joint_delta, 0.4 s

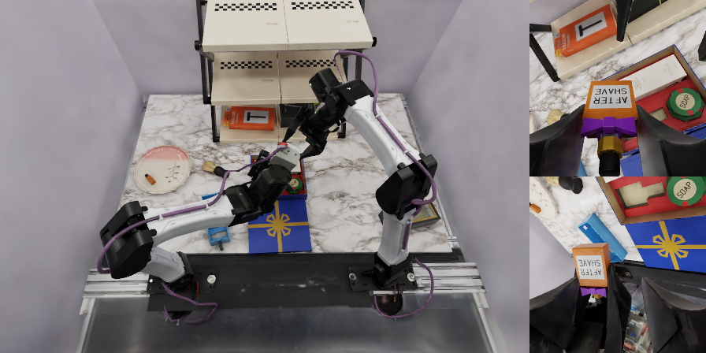R joints 26 113 119 -77 -23 57, 329 -37 227, 9 49 -87, -42 -77 -48, 63. L joints -62 80 53 2 -48 1, 292 37 200, 94 -17 -28, -26 -90 -34, 46. Camera -179 54 929, 51 -1 -86, -1 -100 0

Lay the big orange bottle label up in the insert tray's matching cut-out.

R503495493501482513501 L505519427720624709485
